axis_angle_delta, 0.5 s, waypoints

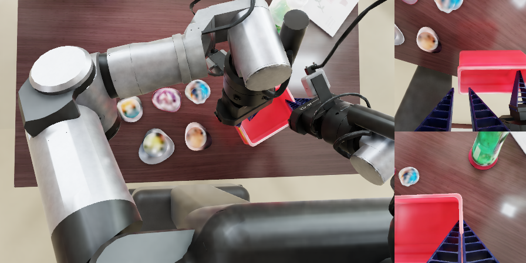R 258 -154 100, 45 26 -86, 48 -88 -1, 5. L 208 -25 147, -28 -21 -94, 50 -86 4, 27. Camera 143 212 865, 6 -18 -98, -2 -98 18

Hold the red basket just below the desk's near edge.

right position: -2.3 -2.0 -0.4; rotation: -0.04 -0.05 -1.00 4.0; gripper: 0.0
left position: 0.6 1.1 0.1; rotation: 0.41 -0.20 -0.89 0.2; gripper: 2.7
